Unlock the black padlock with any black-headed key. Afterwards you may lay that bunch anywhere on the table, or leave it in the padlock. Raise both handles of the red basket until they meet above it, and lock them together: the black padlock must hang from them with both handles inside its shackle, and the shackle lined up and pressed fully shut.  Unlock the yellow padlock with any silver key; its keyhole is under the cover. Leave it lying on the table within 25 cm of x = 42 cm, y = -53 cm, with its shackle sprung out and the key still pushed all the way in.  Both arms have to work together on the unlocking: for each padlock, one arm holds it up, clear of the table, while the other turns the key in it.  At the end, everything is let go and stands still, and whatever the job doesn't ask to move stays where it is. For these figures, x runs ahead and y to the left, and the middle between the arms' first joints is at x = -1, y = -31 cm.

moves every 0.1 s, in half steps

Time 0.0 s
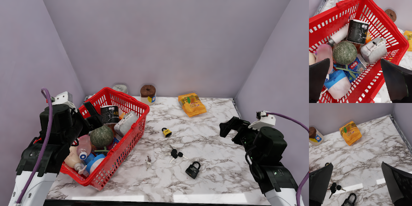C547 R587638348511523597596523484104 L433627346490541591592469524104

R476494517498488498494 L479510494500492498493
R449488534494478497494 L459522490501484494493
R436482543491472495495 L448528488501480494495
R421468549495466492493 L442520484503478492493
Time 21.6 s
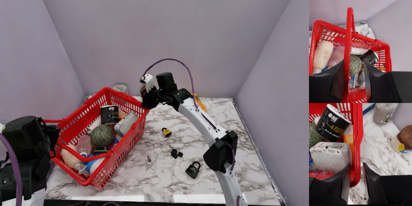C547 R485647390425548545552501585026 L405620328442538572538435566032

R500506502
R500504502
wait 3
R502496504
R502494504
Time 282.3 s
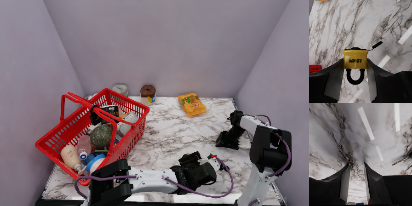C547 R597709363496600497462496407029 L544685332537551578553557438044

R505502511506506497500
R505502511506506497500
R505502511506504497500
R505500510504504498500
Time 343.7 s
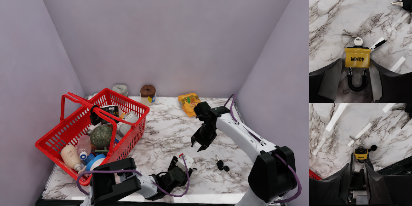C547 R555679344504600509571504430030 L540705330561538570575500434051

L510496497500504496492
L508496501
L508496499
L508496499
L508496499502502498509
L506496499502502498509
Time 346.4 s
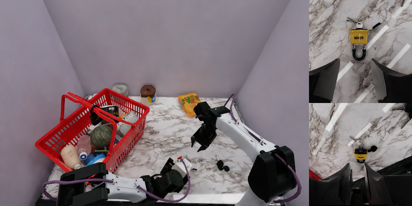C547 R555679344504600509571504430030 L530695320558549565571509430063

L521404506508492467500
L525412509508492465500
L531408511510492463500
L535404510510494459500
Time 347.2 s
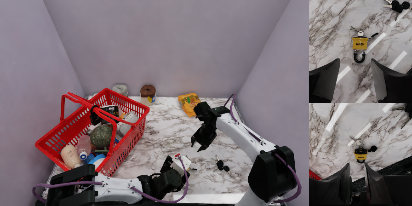C547 R555679344504600509571504430030 L531687320559542569574504433063

L523474506504500485500
L517482504503500490500
L512488503501500494500
L508494501
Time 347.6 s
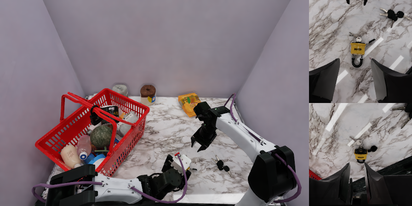C547 R555679344504600509571504430030 L532684321561538569575501433063

L506498499
L504502500
L502504500
L500508500
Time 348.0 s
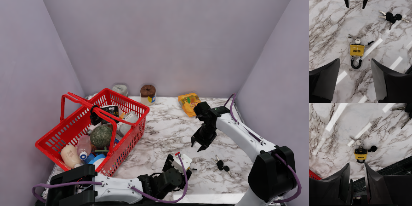C547 R555679344504600509571504430030 L533683321562537569575500433063

L498508500
L498510500
L498510500
L498510498
L498508500
L498504500
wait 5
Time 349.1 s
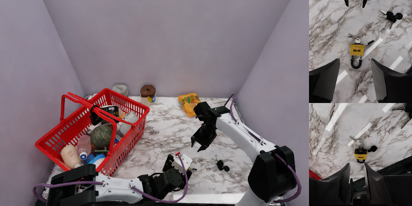C547 R555679344504600509571504430030 L533684321562537569575500433063

hold
hold
hold
hold
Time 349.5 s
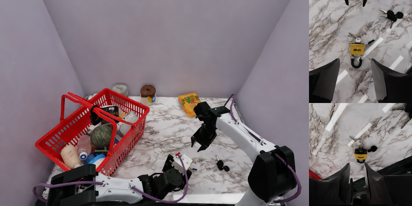C547 R555679344504600509571504430030 L533684321561538569575501433063

hold
hold
hold
hold
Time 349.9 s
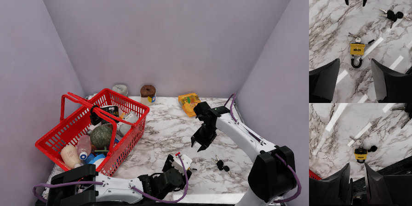C547 R555679344504600509571504430030 L533684321561538569575501433063

done
